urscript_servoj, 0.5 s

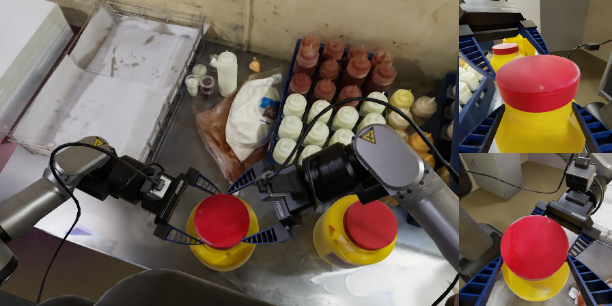R joints -65 -48 59 -82 51 -76 0, 291 7 266, -47 69 -54, 83 56 0, 92. L joints -18 48 -30 -83 -46 -73 19, 276 68 214, -12 -98 -13, -99 12 0, 98. Camera 133 -23 925, 39 13 -91, 31 -95 0
servoj([-1.1396, -0.8395, 1.0352, -1.4245, 0.8970, -1.3228, 0.0018]) # right
rq_move(25) # right
servoj([-0.3089, 0.8347, -0.5176, -1.4449, -0.7989, -1.2806, 0.3260]) # left
rq_move(10) # left

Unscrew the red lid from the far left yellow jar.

servoj([-1.1855, -0.8676, 1.0935, -1.4376, 0.8396, -1.2937, -0.0127]) # right
rq_move(113) # right
servoj([-0.3075, 0.8372, -0.5182, -1.4453, -0.8019, -1.2746, 0.3261]) # left
rq_move(107) # left
